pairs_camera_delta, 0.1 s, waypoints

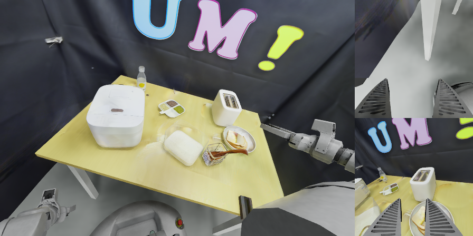R 423 40 672, -48 -34 81, 85 5 53, 59. L -566 443 679, -44 41 80, 88 1 48, 119. Base. Head -21 46. Camera 656, 18 -70 -69

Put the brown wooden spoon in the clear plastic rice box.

R: position x=-65 y=+33 z=-55 rotation rx=+4.8 ry=-8.0 rz=-32.9 grip=+1 | L: position x=+0 y=-1 z=+0 rotation rx=+0.7 ry=+0.3 rz=+0.1 | base forward=+0 left=+0 turn_left=+0.0
